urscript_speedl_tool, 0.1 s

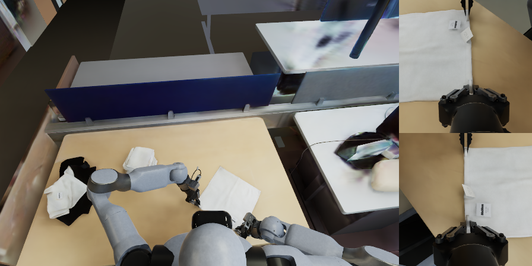R 198 1202 321, -36 90 25, 56 0 83, 9. L 3 1204 451, 35 90 -24, -56 0 -83, 9. Camera 1219, 0 77 64, 100 0 0

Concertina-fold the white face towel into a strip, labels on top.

speedl(in_tool([0.000, 0.000, 0.000, 0.00, 0.00, 0.00]), a=5) # right
rq_move(255) # right
speedl(in_tool([0.000, 0.000, 0.000, -0.02, -0.02, 0.02]), a=5) # left
rq_move(255) # left
